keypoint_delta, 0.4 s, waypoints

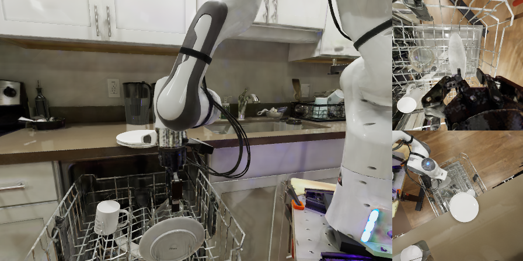R -62 319 509, 3 99 -12, 26 -13 -96, 39. Camera 224, 0 21 98, 100 0 0

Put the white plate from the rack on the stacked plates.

R500557493501500505503499496
